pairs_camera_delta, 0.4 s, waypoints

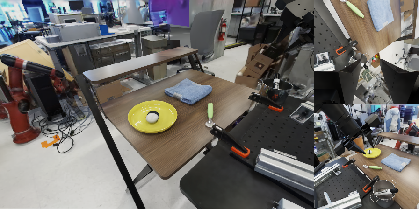R 365 -173 438, -9 46 88, -25 -87 43, 37. Camera 371, -4 -83 -56

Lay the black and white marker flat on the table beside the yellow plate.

position x=+56 y=+36 z=+63 rotation rx=-11.5 ry=-16.1 rz=-43.6 grip=+1
